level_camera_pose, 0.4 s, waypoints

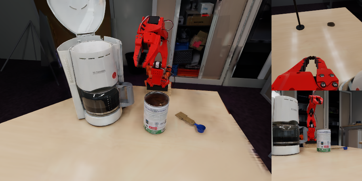R 2 172 378, -28 52 -80, -94 1 33, 11. Camera 453, -1 57 82, 100 2 0
R500543345472552420406501533011

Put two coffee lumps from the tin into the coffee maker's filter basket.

R485535350453541422414501552005
